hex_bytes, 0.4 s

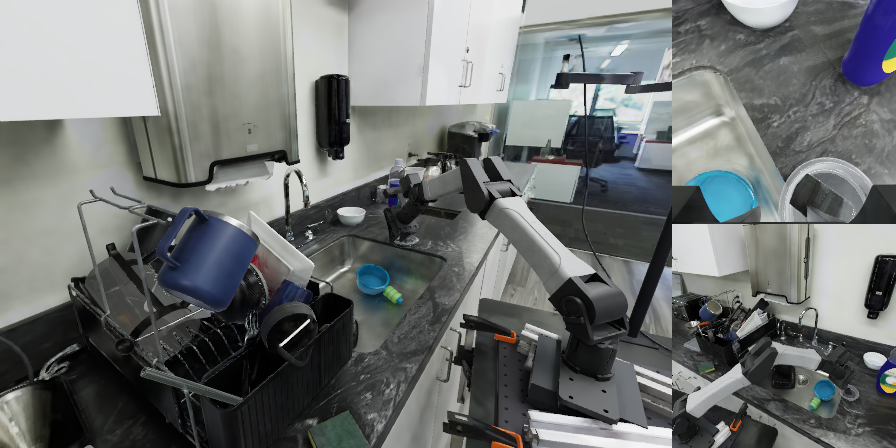R 206 447 1030, -30 71 63, 90 1 43, 40. Camera 620, 0 35 94, 100 1 0

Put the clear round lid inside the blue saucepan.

80E8137FF7EA7FD813A2C
